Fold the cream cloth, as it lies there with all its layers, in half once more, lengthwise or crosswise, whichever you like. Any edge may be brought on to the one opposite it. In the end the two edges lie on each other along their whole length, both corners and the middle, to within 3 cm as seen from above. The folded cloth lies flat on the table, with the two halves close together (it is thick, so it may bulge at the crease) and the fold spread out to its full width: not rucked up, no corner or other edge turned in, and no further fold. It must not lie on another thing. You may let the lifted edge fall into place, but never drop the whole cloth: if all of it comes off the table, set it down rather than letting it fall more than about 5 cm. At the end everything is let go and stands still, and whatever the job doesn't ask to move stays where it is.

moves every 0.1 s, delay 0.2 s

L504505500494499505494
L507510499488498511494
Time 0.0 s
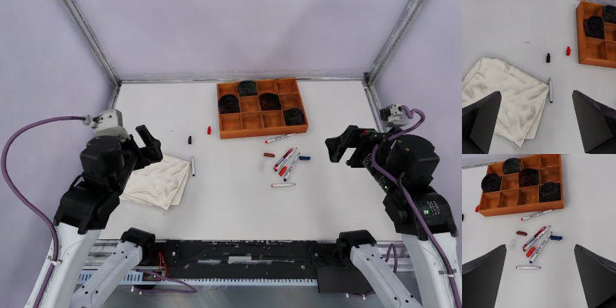C560 R569639340483533593597523509083 L436645343495540592597481514083

L511516499484496516490
L509515498483493518494
L505516497485490519490
L502517495485489519493
L502519495486489520489
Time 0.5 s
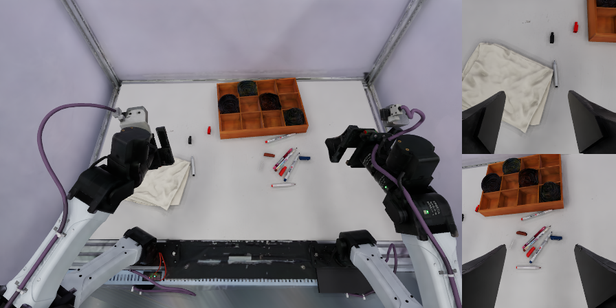C560 R569639340483533593597523509083 L444654343490558581599500512071

L503522495486489520493
L504525495487490520490
L504525495487490520494
L503525496488491519490
L504526498488492520494
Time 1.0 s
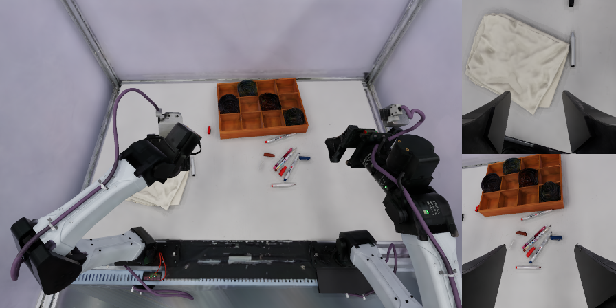C560 R569639340483533593597523509083 L451669342469572563595529514056

L503527498487493520490
L503527498487493520494
L501526499487494520490
L500526498487495520493
L498523498486496520492
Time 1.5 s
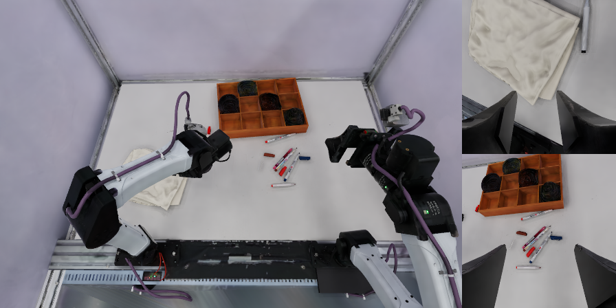C560 R569639340483533593597523509083 L455686341448574543585552511044

L498518498487497519500
L497510498490498515500
L496505497490498514500
L496501497490499513500
L496500497490499513500
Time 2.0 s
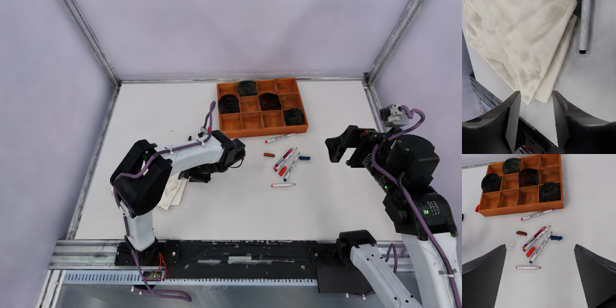C560 R569639340483533593597523509083 L456698341433569528573569504036

L495500496490499512500
L494495495493499509500
L495494496492499509500
L495494496492498510500
L495496496490498512500
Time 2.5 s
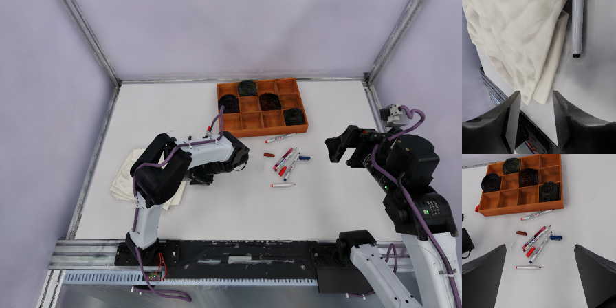C560 R569639340483533593597523509083 L456702341427565521566575499036

L494498495488498513500
L493494494490498511500
L493489495493499508500
L494485495495499506500
L494484496497500505500
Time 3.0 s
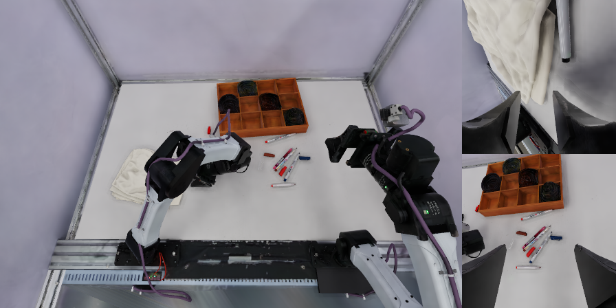C560 R569639340483533593597523509083 L456706341421560515560580493036

L495485497497500505500
L495486497497500505500
L495487498497500504500
L495490498498500504500
L496493498498500503500
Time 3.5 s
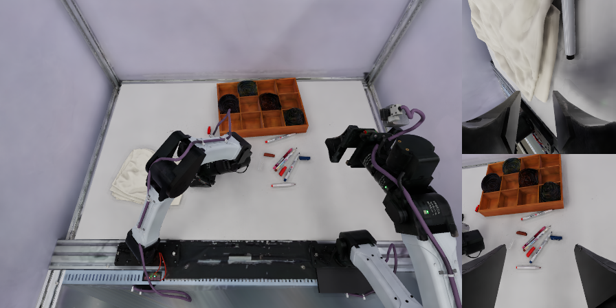C560 R569639340483533593597523509083 L456704341420559514558581492036

L497495499
L498498501
L499500501
hold
hold
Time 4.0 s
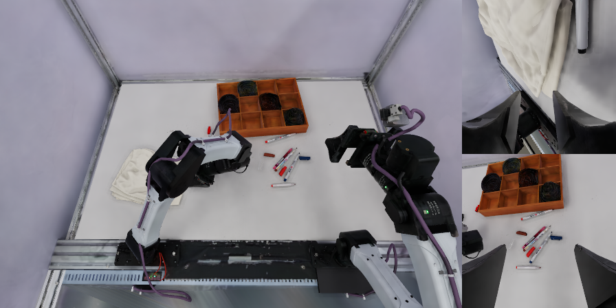C560 R569639340483533593597523509083 L455702340419557512556582490036

hold
L494507504
L489511505
L488513505
L487515504
L489514504500503500500
L491513504500504500500
L491512504499504500500
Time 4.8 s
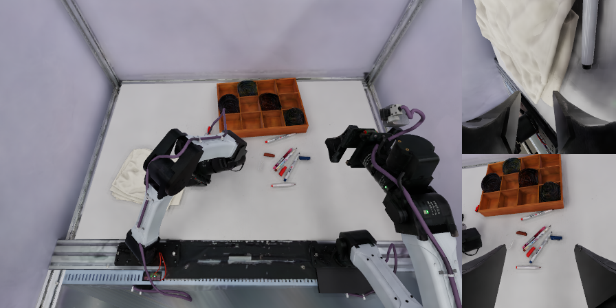C560 R569639340483533593597523509083 L452705341419557511557582493036

L492510504500503500500
L492510504500503500500
L493509503499503501500
L494508502499503501500
L495507502499503501500
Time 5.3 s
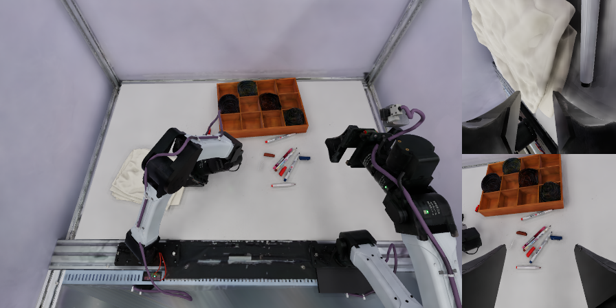C560 R569639340483533593597523509083 L449708342419557511557582493036

L495507501499503501464
L495506500499503501464
L496505500498503501477
L496504499498503501493
L497504500498503501493
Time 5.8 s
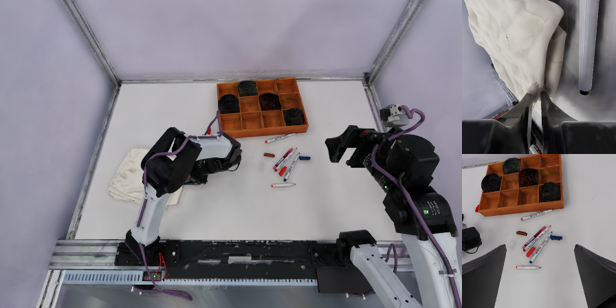C560 R569639340483533593597523509083 L448709343419557512557582493008

L497504500499503501493
L498504500
L499503500
L500502500
hold
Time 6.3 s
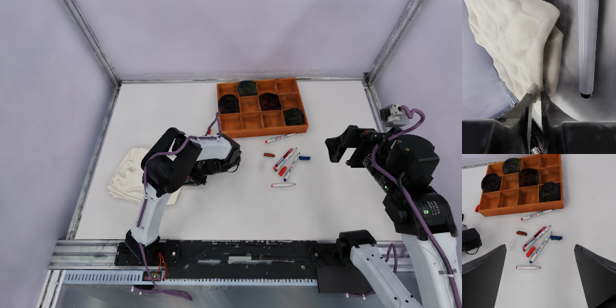C560 R569639340483533593597523509083 L447710343419557513556582490008

hold
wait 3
L500488500500499500493
L499477501
L493459502498498499493
L488442504498498498493
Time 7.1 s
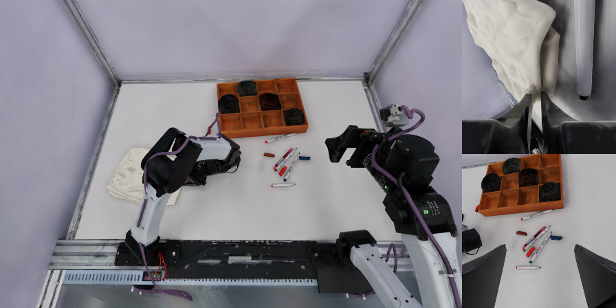C560 R569639340483533593597523509083 L447710343419557513556582490008

L478433507496498491493
L471432508494499485493
L463443507491501479493
L460454506489503475493
L461470507488506474493
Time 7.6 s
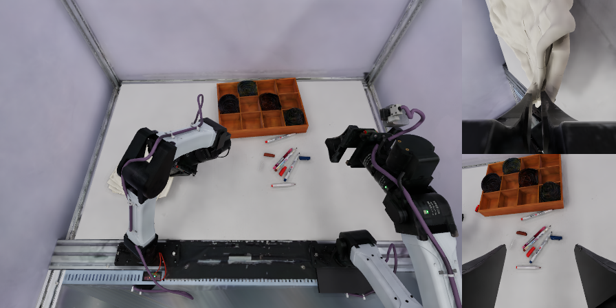C560 R569639340483533593597523509083 L438691346425565510565576492008

L464483509489508473493
L476493509491509477493
L478500511492510476493
L476502513493511475493
L481502512495510477493
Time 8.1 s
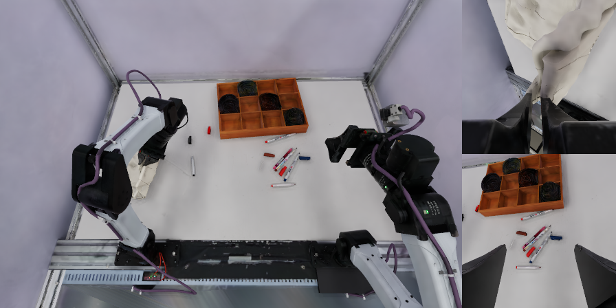C560 R569639340483533593597523509083 L421682348443582502581556485008

L476502514497509475493
L477502518499510474493
L483500519501509476493
L479504522502508475493
L478511523501509474493
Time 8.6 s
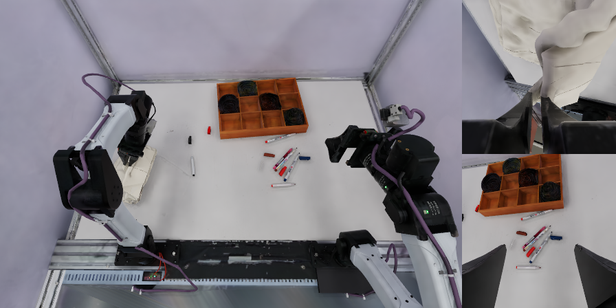C560 R569639340483533593597523509083 L407684349465594495592533478008

L483514522500509476493
L480517521501508475493
L480518521501508474493
L485515521502507476493
L486518519502506476493
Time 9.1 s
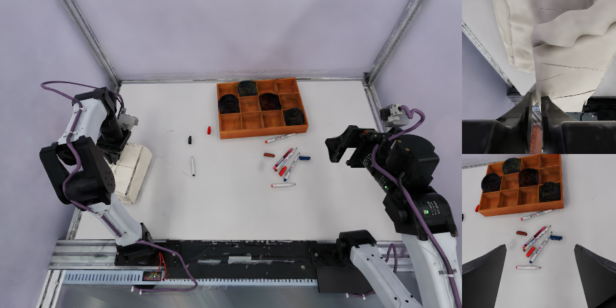C560 R569639340483533593597523509083 L395689353487599492596511474008

L491518517502505477493
L494517516503504477493
L499514515503504479493
L502512512503503481493
L504508510503502484493
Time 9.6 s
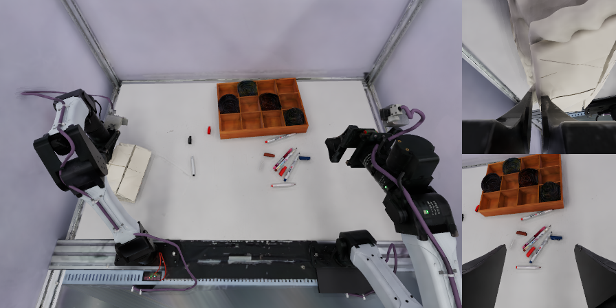C560 R569639340483533593597523509083 L386698356506599489595491471008

L505507510503502485493
L505506509503501487493
L504506509503501487493
L504505509503500488493
L503506509503500489493
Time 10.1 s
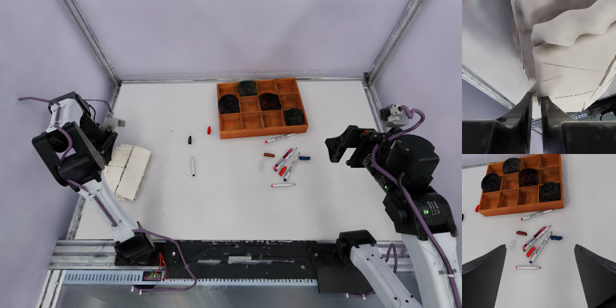C560 R569639340483533593597523509083 L384701357517598487593480470008

L503505509504500490493
L503503509504500492493
L503501509504500493493
L503501509504500494493
L503501509504500495493
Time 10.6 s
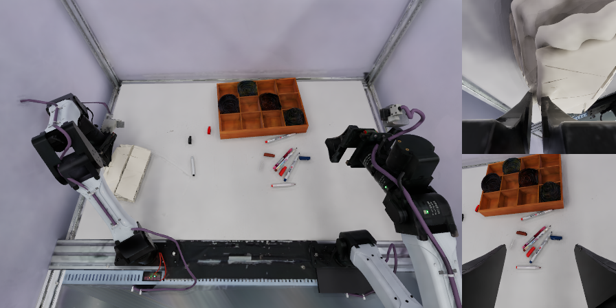C560 R569639340483533593597523509083 L384703357523596486592474471008

L503501509504500495493
L503500509504500495493
L503500508504499496493
L503500506503499498493
L503500503
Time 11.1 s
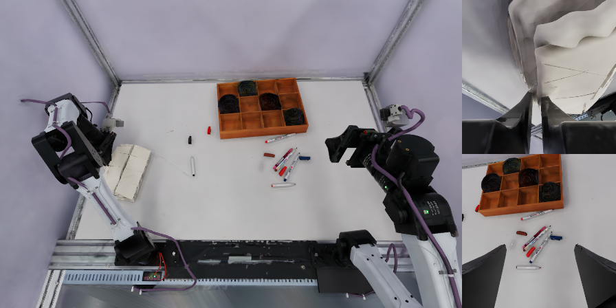C560 R569639340483533593597523509083 L384703358526596488591471470008

L502500503
L502500502
L501500502
hold
hold
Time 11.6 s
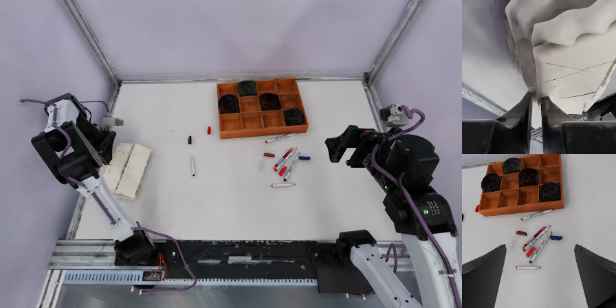C560 R569639340483533593597523509083 L385703359527596489591471470008

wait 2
L500499499500500500514
L500499499500500500510
L500499499499500500508
L502498496
L502498495
L502498495
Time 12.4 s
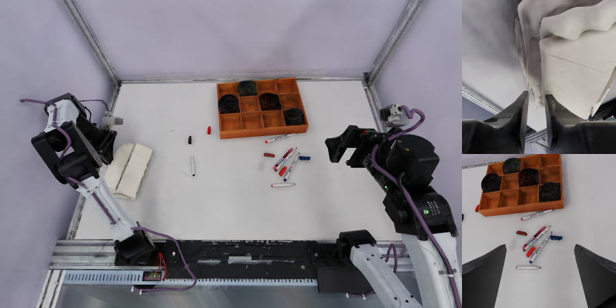C560 R569639340483533593597523509083 L384704360527596492591472469018

L500491495500499499509
L498484496501499498509
L501469496509497498517
L503453498517495499511
L512438497524494499515
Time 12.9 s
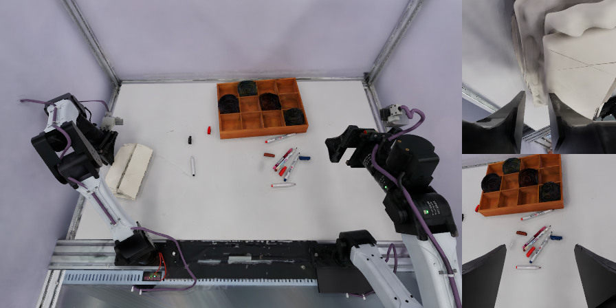C560 R569639340483533593597523509083 L385703359528595491591470470028

L520431496528495500509
L530435497529495500512
L536443498528495499507
L536456499528495498507
L534465502528495497500
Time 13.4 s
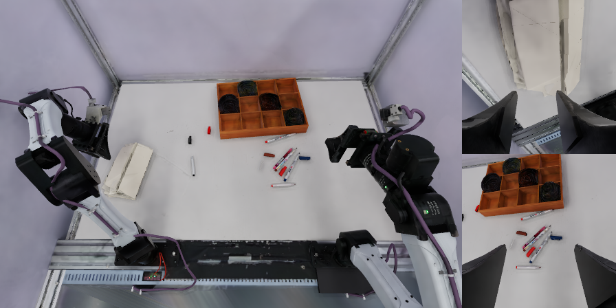C560 R569639340483533593597523509083 L392678354528594520593479469049

L521479506521497498500
L510488511515498498500
L500496515509499499500
L498503513505499499500
L498503510503500499500
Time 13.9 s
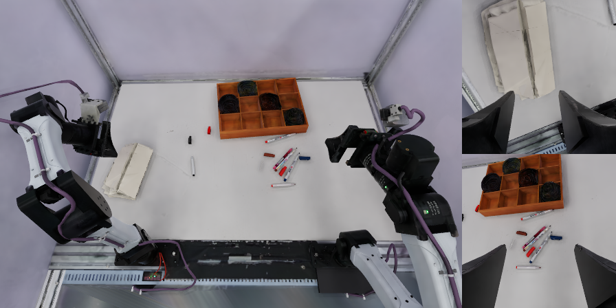C560 R569639340483533593597523509083 L401668352528587541594484469051

L498504509
L498503508
L499503506
L499502503
hold
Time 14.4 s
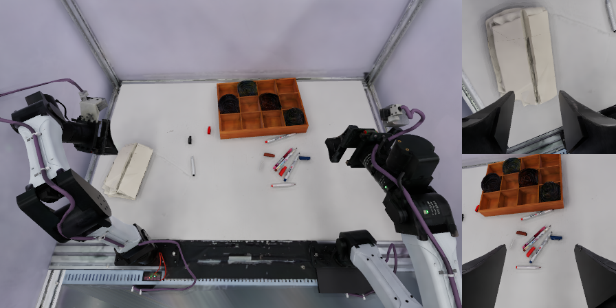C560 R569639340483533593597523509083 L400669354529585543594484469051

hold
hold
hold
hold
hold
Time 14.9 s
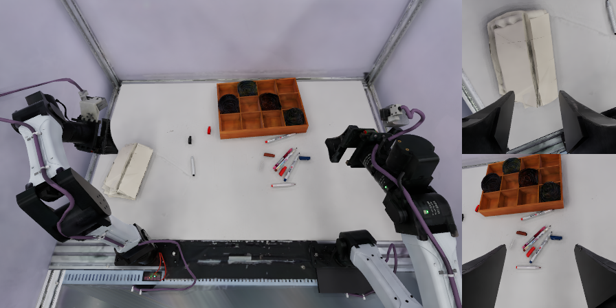C560 R569639340483533593597523509083 L400669355529585544594484469051

hold
hold
hold
hold
hold
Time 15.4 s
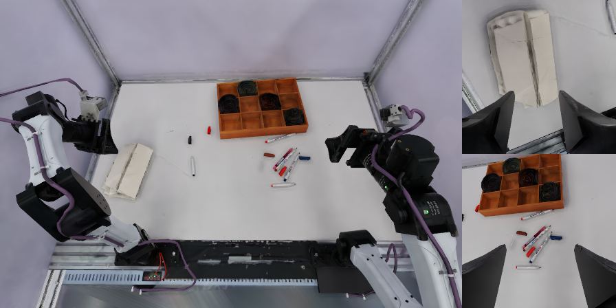C560 R569639340483533593597523509083 L400669355529585544594484469051

hold
hold
hold
hold
hold
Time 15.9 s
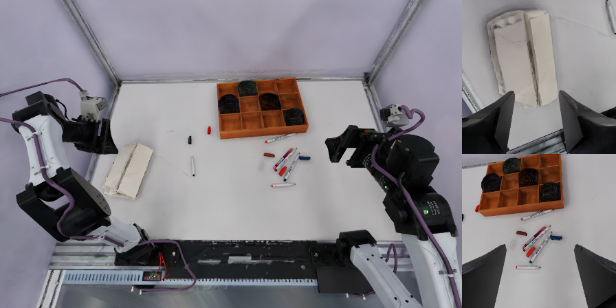C560 R569639340483533593597523509083 L400669355529585544594484469051

done
